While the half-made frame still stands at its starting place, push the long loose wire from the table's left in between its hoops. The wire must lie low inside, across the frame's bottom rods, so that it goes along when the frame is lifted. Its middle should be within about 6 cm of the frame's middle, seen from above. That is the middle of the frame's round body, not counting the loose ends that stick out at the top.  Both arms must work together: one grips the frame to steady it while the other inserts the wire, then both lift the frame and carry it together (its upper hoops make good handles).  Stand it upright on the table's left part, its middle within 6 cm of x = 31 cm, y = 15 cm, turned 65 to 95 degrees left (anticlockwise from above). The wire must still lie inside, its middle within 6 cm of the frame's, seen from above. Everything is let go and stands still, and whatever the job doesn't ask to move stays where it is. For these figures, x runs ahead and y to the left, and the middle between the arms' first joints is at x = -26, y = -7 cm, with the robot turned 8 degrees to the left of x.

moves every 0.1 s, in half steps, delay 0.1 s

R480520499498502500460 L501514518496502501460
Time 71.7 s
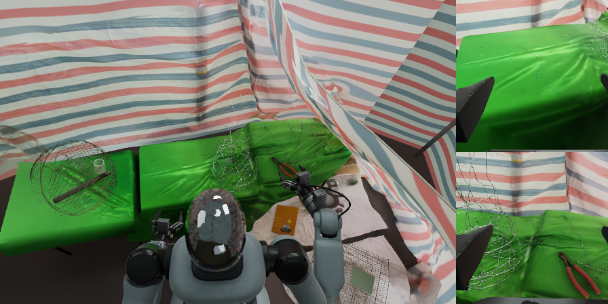C557 R570759401468526591594501533099e589770247 L436801368508527596600501492098e424751214

R458540498498502502460 L501528536492504501460
R428564496495502505460e495486477 L504540561488508502460e435574558
R416578496493502505460e501484480 L504554575483510504469e426588579
R402588490492500503470 L502556585483510504481
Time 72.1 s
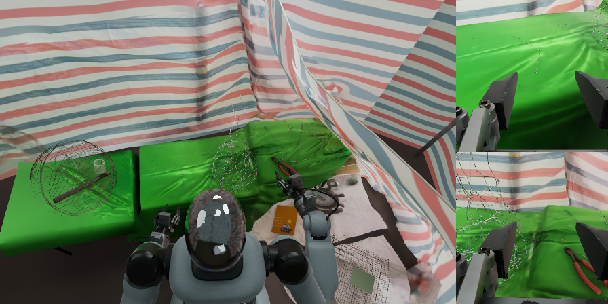C557 R560771401471528591596502530045e587770245 L437810378512536592599501487047e417762223

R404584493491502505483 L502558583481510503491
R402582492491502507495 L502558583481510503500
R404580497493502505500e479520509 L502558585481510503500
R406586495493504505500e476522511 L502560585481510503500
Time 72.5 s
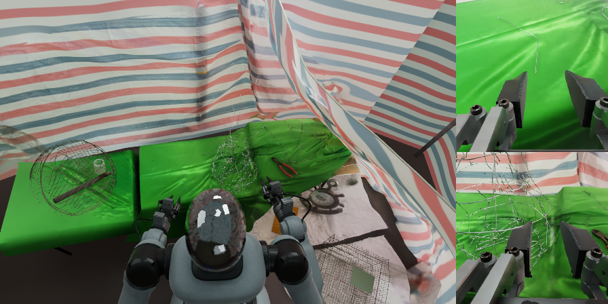C557 R542788400473532591596505526028e582773244 L438822395517549585598501480039e410778243

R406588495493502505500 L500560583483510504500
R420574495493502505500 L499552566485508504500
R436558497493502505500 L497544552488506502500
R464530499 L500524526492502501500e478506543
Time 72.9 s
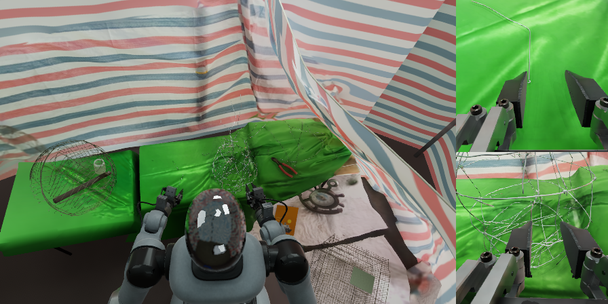C557 R527803400475536590597509524028e577777246 L438832409521558578596500474039e406787260

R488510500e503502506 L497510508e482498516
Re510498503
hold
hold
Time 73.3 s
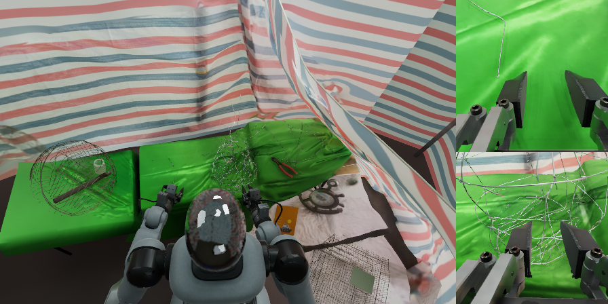C557 R525804399474536590597509524028e576778247 L438833410521560578597500474039e403788265

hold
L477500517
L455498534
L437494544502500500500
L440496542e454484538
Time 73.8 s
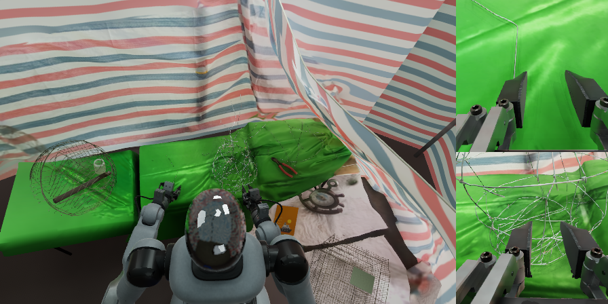C557 R525804400474536590597510524028e576778247 L432832416522559578596500473039e400787268

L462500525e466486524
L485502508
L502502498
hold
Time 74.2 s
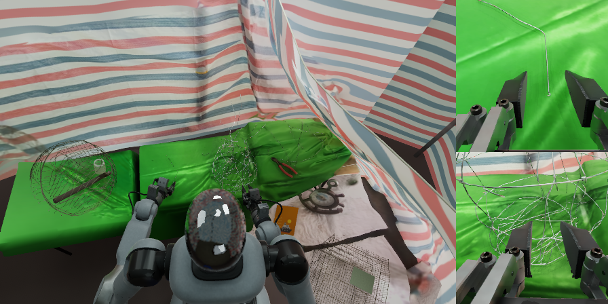C557 R525804400474536590597510524028e576778247 L426832419521559578596500473039e396786272

hold
R499502506 L502502500
R496504512 L504504501
R496506514 L504506501
R496508512e512506518 L504506503e481490507
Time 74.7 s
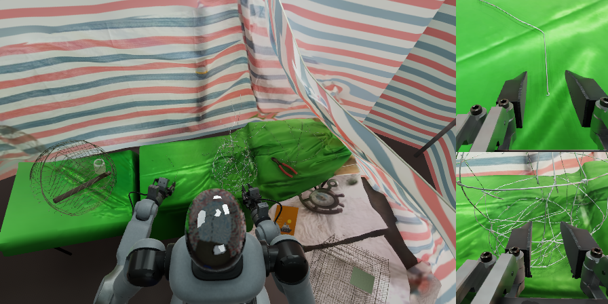C557 R525804401474536590597509524028e576779249 L427832419522559578596500473039e395785272

R496510512502500498500e514506518 L501506504e476486511
R494508511 L497504504
R497508510 L500504502
R498504512 L500504502
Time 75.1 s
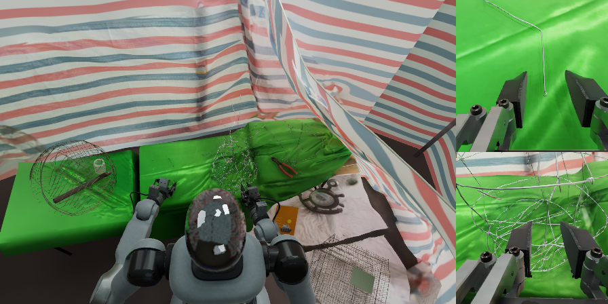C557 R524806404474535590597509524028e577780252 L428833419522559578596500473039e392784273

R496506512 L498504502e483490508
R494508511 L497504504e479486509
R496508512e509506519 L498504502
R496508514e511506520 L500504502
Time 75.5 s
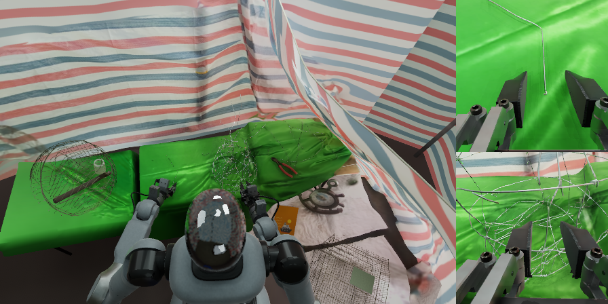C557 R523807406475535590597509524028e577782255 L428834419522559578596500473039e390783274

R496506514 L498504502500502502500
R497504510 L498504502e482490510
R497502504 L497506504e482488510
R498502500 L498510502
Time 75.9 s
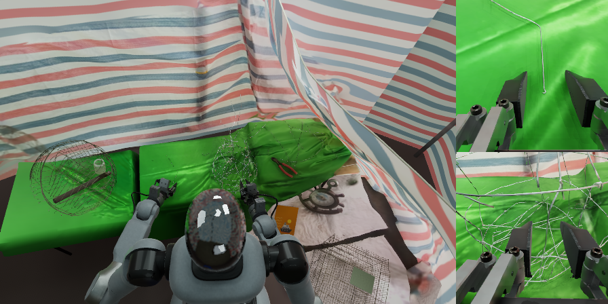C557 R523807408475535590597508524028e578783257 L428835419522559577596500472039e389782275

L498512502
L498514500
Re509498505 L496518497
L500500500500500500500
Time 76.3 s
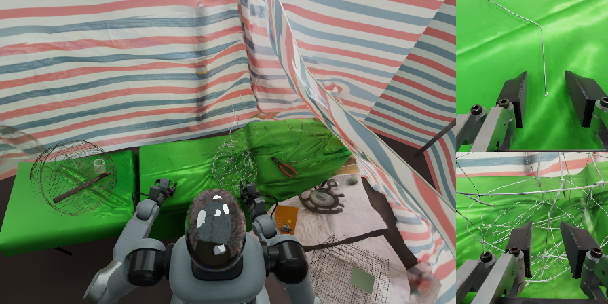C557 R523808408475535590597509524028e578783257 L428836420522558578596501472039e388781275

L500500500
hold
hold
hold
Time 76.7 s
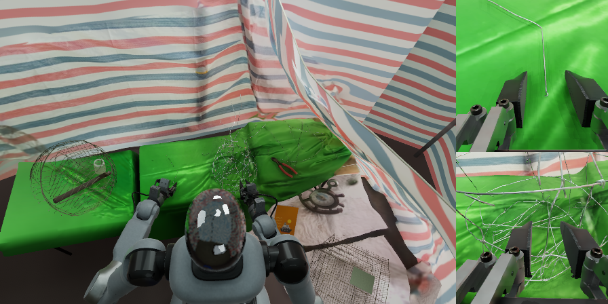C557 R523808408475535590597509524028e579783258 L428836420522558578596501472039e388781275

R500500500500500500471 L500506498500500500461
R500500500500500500471 L500508498500500500461
R500500500500500500482 L500508500500500500473
L498506500500500500493
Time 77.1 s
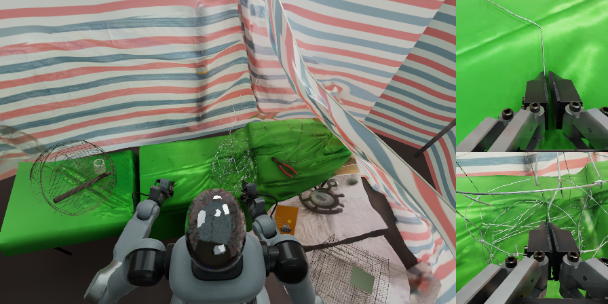C557 R523808408475535590597508524003e579783258 L428836420522558578596501472002e388782275

L498506498
L498506498
L502476498
L504448499498504502498
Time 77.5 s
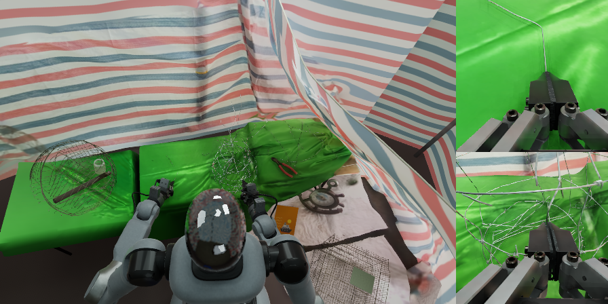C557 R523808408475535590597508524003e579783258 L428836420522559578596500472002e387780277

L529446510500520500498e455468530
L552458521504532501498e446464553
L557484522502536500498
L558498518500536500498
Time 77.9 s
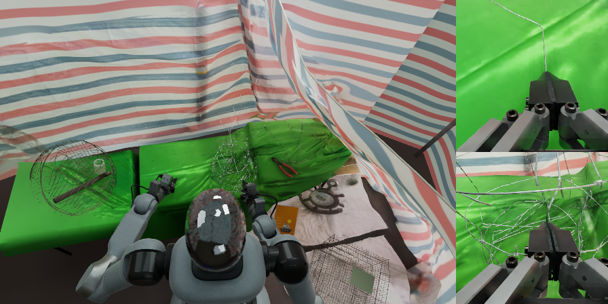C557 R523808408475535590597508524003e579783258 L438828422538559572589499454002e381776284

L550502521500536502498
L552502521500536502498
L551500523500536502498
L551502523500536500498
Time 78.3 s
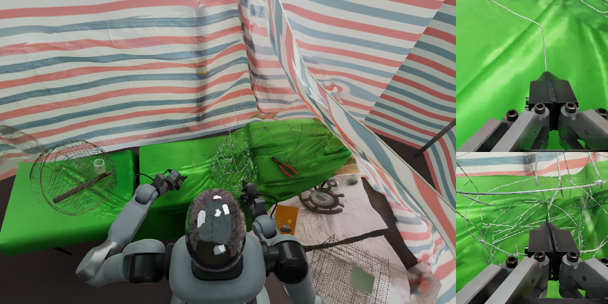C557 R523808408475535590597508524003e579783258 L450829425555560558573500431002e379774297

L553500524500536500498
Re511498506 L554504522500536500498
Re511498506 L544500520500528500498
L530502518500522502498
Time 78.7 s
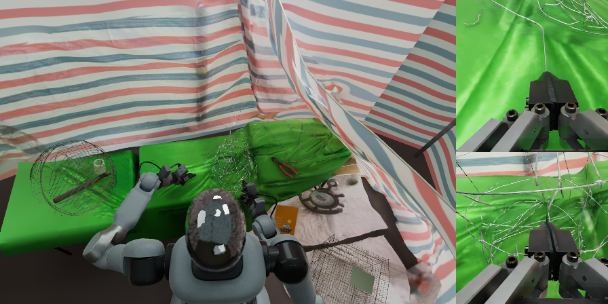C557 R523808408475535590597509524003e580783258 L461830428568560542553499415002e381774311

L515500510500512502498
L503498508
hold
hold
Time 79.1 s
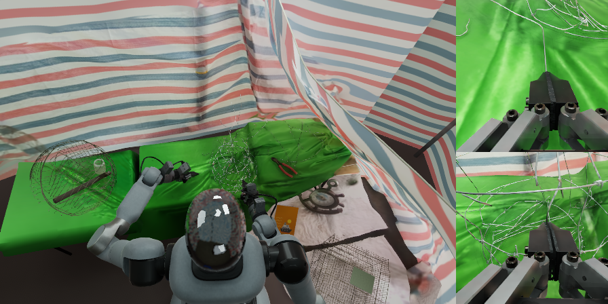C557 R523808408475535590597509524003e580782258 L463830429570560538549499413002e383773317

L500496502
L500496502
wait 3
L502498502502510500498
L501500504502518500498
L498502512502526500498
L498506512504532501498
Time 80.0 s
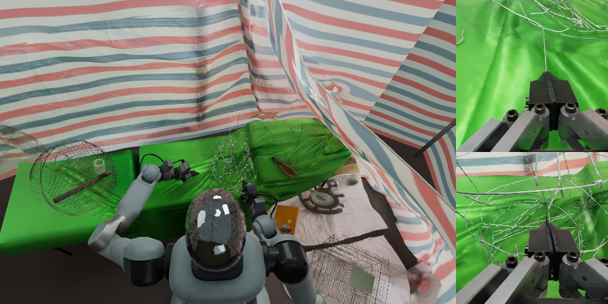C557 R523808408475535590597508524003e581782258 L464829429575560529536500407002e384772323

L496508516504534501498
L494510515502534502498
L494508517502534502498
L494506517504534503498
